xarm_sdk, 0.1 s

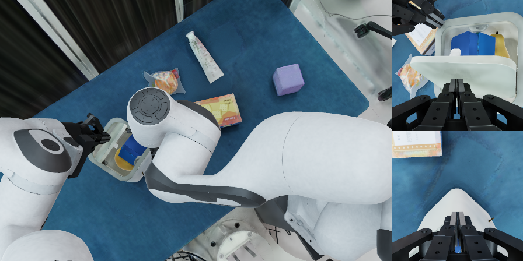R 374 54 185, 4 9 -99, -94 34 -1, 1. L 439 156 232, -6 -46 -89, -43 81 -39, 1. Camera 184 41 1075, 17 -11 -98, -53 -85 0
right.set_servo_cartesian([373.8, 54.5, 184.8, -179.7, 5.9, -110.0])
right.set_gripper_position(12)
left.set_servo_cartesian([438.9, 156.3, 231.8, -156.0, -14.0, -158.6])
left.set_gripper_position(14)

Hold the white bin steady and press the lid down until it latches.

right.set_servo_cartesian([377.8, 53.5, 170.9, -179.7, 5.1, -109.6])
right.set_gripper_position(0)
left.set_servo_cartesian([392.5, 141.4, 224.3, -156.3, -13.3, -157.6])
left.set_gripper_position(0)
